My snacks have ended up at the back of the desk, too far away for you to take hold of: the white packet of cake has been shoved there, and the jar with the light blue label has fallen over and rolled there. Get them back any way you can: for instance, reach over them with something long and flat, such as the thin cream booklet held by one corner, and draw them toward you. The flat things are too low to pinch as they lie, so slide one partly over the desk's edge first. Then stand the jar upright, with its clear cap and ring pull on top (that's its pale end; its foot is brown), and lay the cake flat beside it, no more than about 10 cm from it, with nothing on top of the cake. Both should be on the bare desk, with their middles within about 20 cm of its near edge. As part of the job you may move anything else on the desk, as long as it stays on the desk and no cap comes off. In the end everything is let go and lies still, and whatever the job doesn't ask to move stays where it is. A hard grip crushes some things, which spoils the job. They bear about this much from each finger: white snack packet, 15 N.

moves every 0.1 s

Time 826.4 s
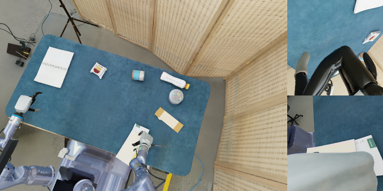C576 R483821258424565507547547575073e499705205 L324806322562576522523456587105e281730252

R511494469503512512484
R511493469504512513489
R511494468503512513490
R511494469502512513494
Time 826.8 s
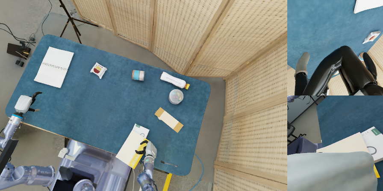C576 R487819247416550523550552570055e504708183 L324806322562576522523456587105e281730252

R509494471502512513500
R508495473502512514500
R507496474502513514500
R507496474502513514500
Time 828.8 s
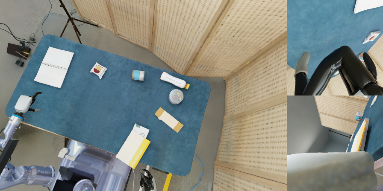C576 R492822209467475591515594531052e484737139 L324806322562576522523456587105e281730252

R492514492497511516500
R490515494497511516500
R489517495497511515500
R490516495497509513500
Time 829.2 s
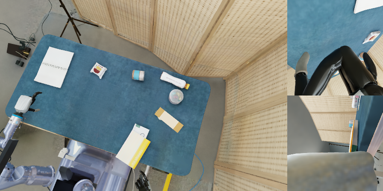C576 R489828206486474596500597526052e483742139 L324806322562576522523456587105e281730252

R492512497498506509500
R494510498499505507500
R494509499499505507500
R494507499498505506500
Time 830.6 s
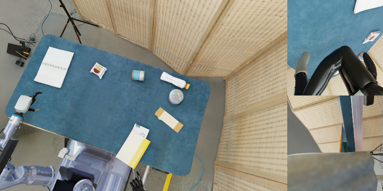C576 R484836204507478597483596522052e481750141 L324806322562576522523456587105e281730252

R494500508500507500500
R491500514500511500500
R489501519499515500500
R489501523499511500500
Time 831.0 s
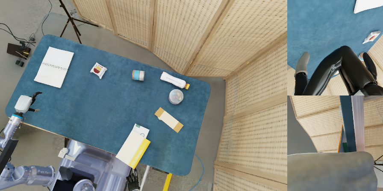C576 R479836212523478595486596525052e474748135 L324806322562576522523456587105e281730252

R492502522499507499500
R496501517500503499500
R497501512
R500501506499500500460
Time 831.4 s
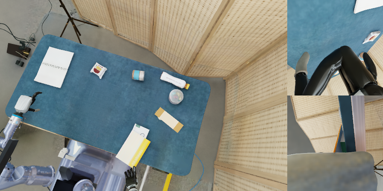C576 R477836218527478594488596526038e473749134 L324806322562576522523456587105e281730252

R499500503500500500460
R501501499500500499479
R501500499500500500492
hold
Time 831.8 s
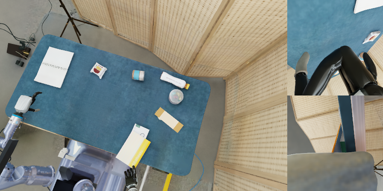C576 R477836218527479594488596525008e473748134 L324806322562576522523456587105e281730252

hold
hold
R500490502
R499481504
R499469506
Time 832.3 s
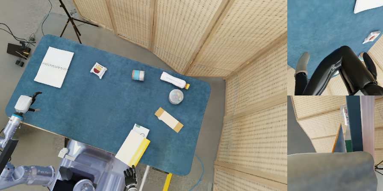C576 R476830220526478594487596526008e474744133 L324806322562576522523456587105e281730252

R500461506
R500466505
R500475502
R501488501
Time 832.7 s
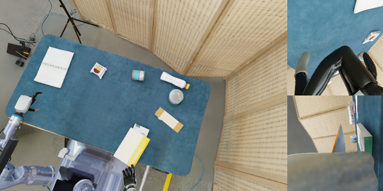C576 R476818222526478594487596526008e476733132 L324806322562576522523456587105e281730252

R501497500
hold
hold
hold
R498499507
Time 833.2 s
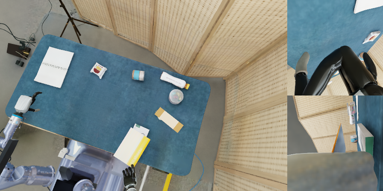C576 R476817223527479594488596525008e477732132 L324806322562576522523456587105e281730252

R496497515499502500496
R493495526498503500496
R492496532498503500496
R493496531498503500496
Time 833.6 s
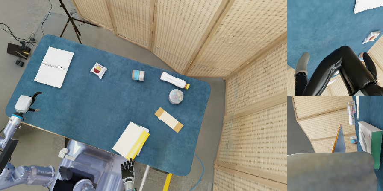C576 R474815232530480593488596524008e480733135 L324806322562576522523456587105e281730252

R495497532498503500496
R495498535498502500496
R495497536499502499496
R496498523
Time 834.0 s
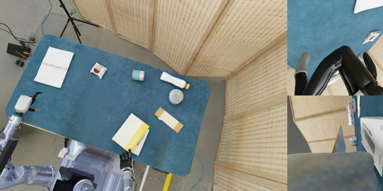C576 R472814247534483592490597522008e489740145 L324806322562576522523456587105e281730252

R497499523499502500496
R498500531498503501496
R495496538
R498498524500501500496
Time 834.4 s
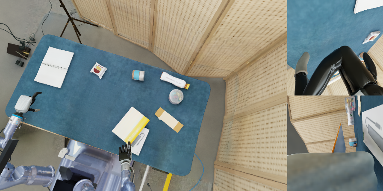C576 R471813258537484592489597521008e495745156 L324806322562576522523456587105e281730252

R499498524500502499496
R500499531499502500496
R498497538499501500496
R499499524
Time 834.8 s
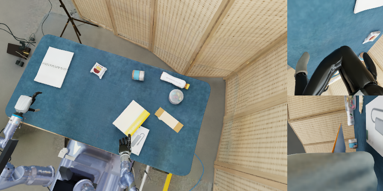C576 R471813270539486591490598520008e499749169 L324806322562576522523456587105e281730252

R498498524500501500496
R501500531499502500496
R499497538500502500496
R498498525
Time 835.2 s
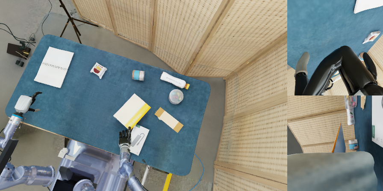C576 R471813282542487590491598519008e501751182 L324806322562576522523456587105e281730252

R499499524
R502501531499501500496
R500497538500502500496
R497498525
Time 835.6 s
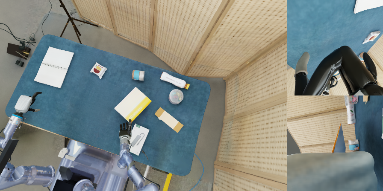C576 R472813293544487589491598519008e500751194 L324806322562576522523456587105e281730252

R499499524499501501496
R501501531
R500497538500501500496
R498498524
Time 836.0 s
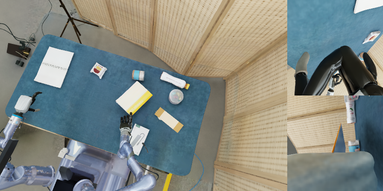C576 R473813305546489588491598517008e498749206 L324806322562576522523456587105e281730252

R497499524
R501501531499501500496
R501499537
R496499524
